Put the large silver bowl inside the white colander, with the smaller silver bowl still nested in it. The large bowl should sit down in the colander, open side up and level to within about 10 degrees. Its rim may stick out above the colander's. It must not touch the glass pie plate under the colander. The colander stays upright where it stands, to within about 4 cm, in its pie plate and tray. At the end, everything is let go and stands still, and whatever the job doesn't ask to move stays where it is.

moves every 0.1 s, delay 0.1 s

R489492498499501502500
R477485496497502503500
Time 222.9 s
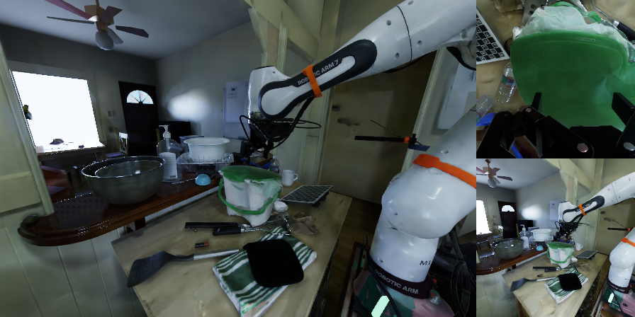C515 R522547419502597526414515451088e613462328

R456473493494505506500
R439465490492507507500
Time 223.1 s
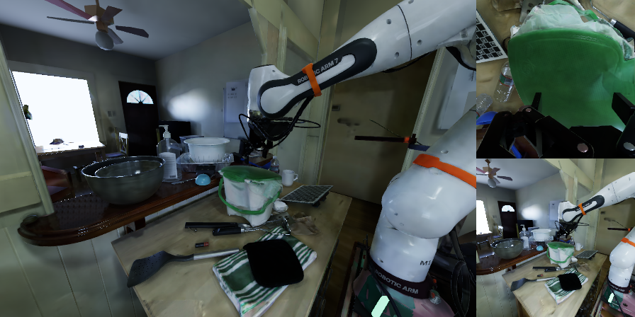C515 R519544418500597525414512451088e613462329

R427462488490508508500
R419464487489508508500
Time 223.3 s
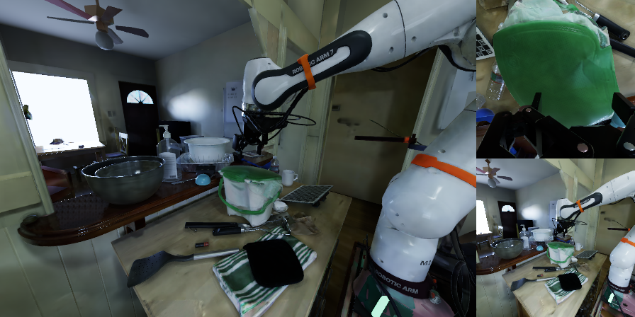C515 R509539416496597522412507454088e610461332

R415469487488509508500
R413473487487509508500
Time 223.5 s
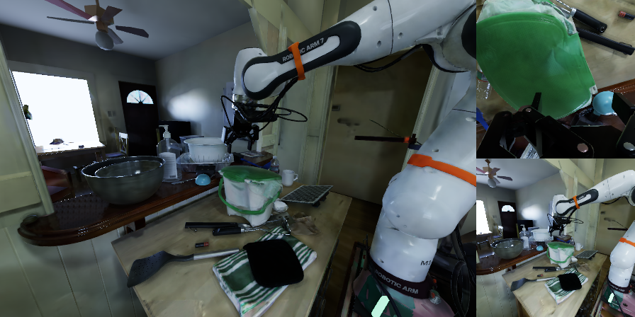C515 R501535414492598519410502456088e606461335

R411479488487509508500
R410482488487509508500
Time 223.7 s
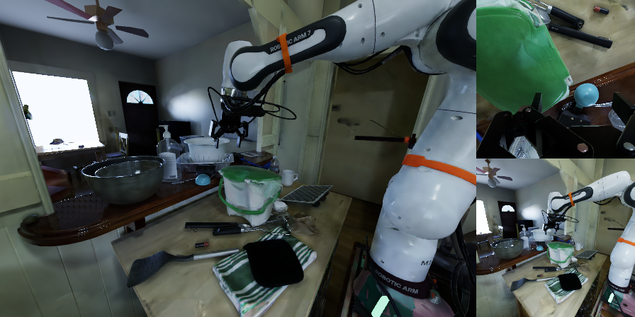C515 R489531412488598515409495459088e600461341

R409487489487509508500
R408490489487509508500
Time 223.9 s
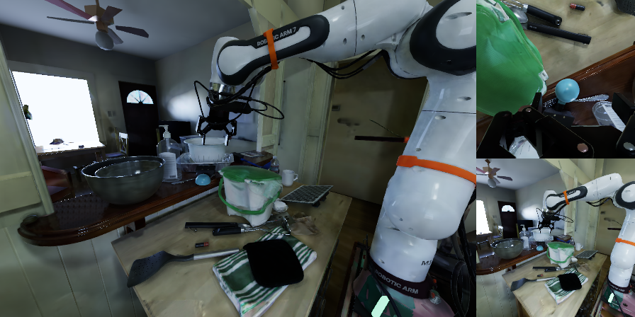C515 R476529410484598511408489463088e594462346

R409494490487509508500
R410497491487508508500
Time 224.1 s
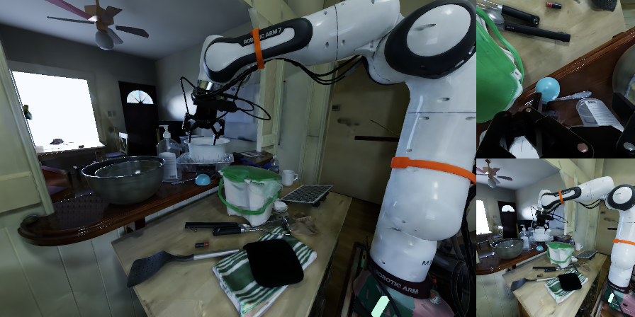C515 R461527408478597506407481469088e585465353

R419499494488507507500
R427500496490507506500
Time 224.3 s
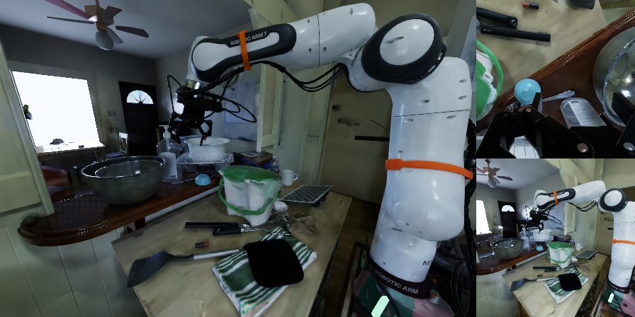C515 R449528406474597502407476472088e578469359

R443500498492505504500
R456499500495503502500
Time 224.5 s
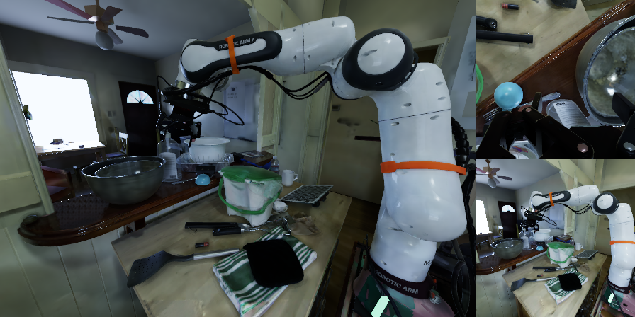C515 R440529405471596499407472476088e571473362

R473497501497502500500
R485495502
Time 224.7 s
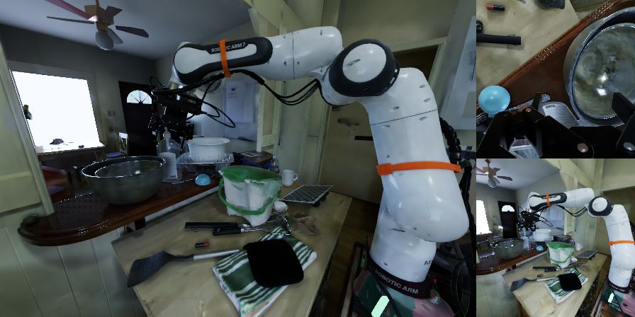C515 R434529405470595497408470477088e567476365

R493494502
R497494502
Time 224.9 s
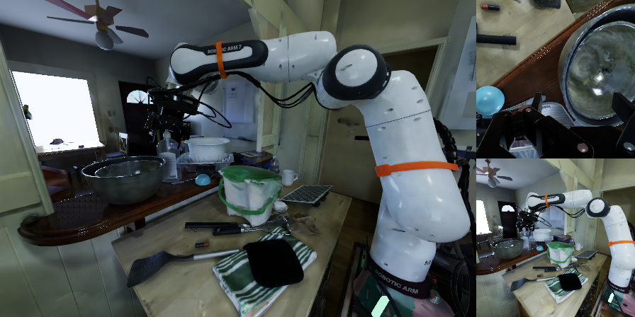C515 R433529405470595497408470477088e566477365

R499495502
R500497501
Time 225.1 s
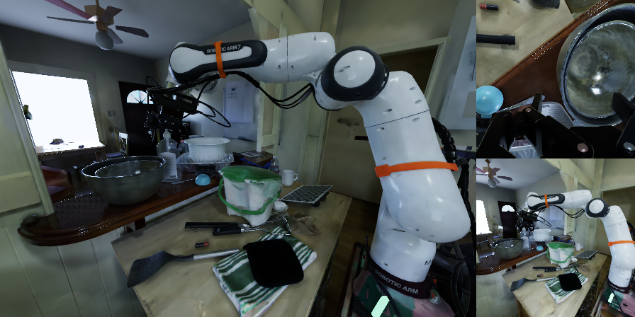C515 R433529405470595497407470477088e565477366

R499498501
hold
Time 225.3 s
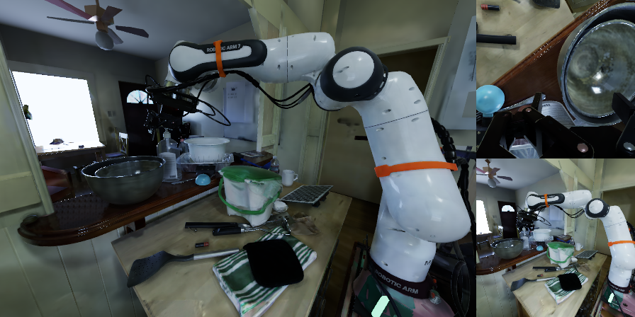C515 R433528406470595497407470478088e565478366

hold
hold
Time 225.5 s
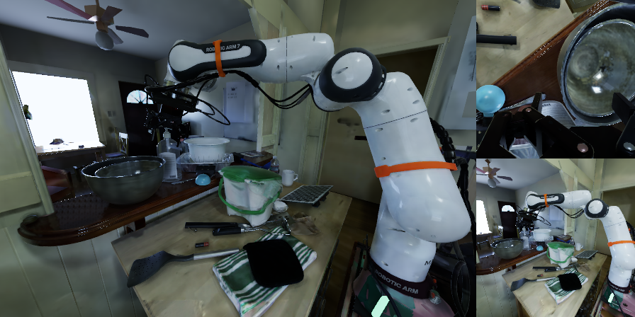C515 R433528406471596497407471478088e564478366

hold
hold
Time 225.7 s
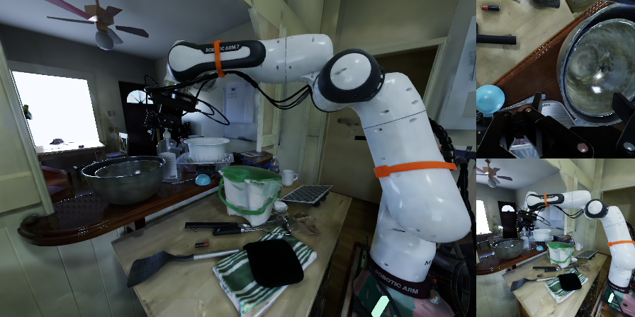C515 R432528406471596497407471478088e564479366

hold
hold
R501511503500500498482
